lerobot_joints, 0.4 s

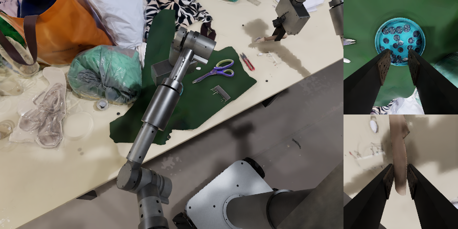R joints 122 -81 -62 -85 18 123 -68, 550 -505 55, 0 -1 -100, 88 -48 0, 22. L joints 20 108 -58 -58 -33 95 131, 633 28 64, 20 -5 -98, 21 98 0, 28. Torso joints 227. Base. Camera 270 298 750, 33 -25 -91, -60 -80 0
{"right_j1.pos": 122.5, "right_j2.pos": -81.5, "right_j3.pos": -61.7, "right_j4.pos": -85.0, "right_j5.pos": 17.8, "right_j6.pos": 122.9, "right_j7.pos": -67.7, "right_grip.pos": 28, "left_j1.pos": 19.7, "left_j2.pos": 107.8, "left_j3.pos": -58.1, "left_j4.pos": -58.1, "left_j5.pos": -33.5, "left_j6.pos": 94.7, "left_j7.pos": 130.6, "left_grip.pos": 36, "t1.pos": 227.0, "forward.pos": 0.0, "left.pos": 0.0, "turn_left.pos": 0.0}

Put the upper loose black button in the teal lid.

{"right_j1.pos": 122.5, "right_j2.pos": -81.5, "right_j3.pos": -61.7, "right_j4.pos": -85.0, "right_j5.pos": 17.8, "right_j6.pos": 122.9, "right_j7.pos": -67.7, "right_grip.pos": 19, "left_j1.pos": 25.8, "left_j2.pos": 105.2, "left_j3.pos": -58.1, "left_j4.pos": -69.5, "left_j5.pos": -35.4, "left_j6.pos": 101.0, "left_j7.pos": 121.0, "left_grip.pos": 36, "t1.pos": 227.0, "forward.pos": 0.0, "left.pos": 0.0, "turn_left.pos": 0.0}
